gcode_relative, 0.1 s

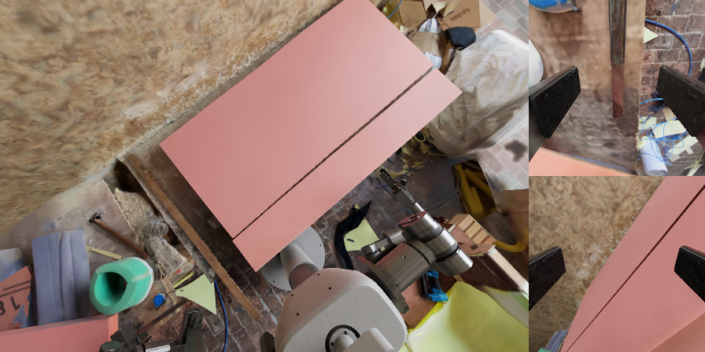R 181 -601 196, 100 7 0, 4 -57 -82, 94. L 251 751 117, -1 10 -100, -100 3 1, 65. Camera 378 -34 1252, 12 -9 -99, -59 -81 0

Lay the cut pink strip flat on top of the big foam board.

T1 G91 G1 X-5.8 Y-4.1 Z-18.9 A2.8 B1.2 C-0.6 S93.9
T2 G91 G1 X0.0 Y0.0 Z0.0 A0.0 B0.0 C0.0 S66.1
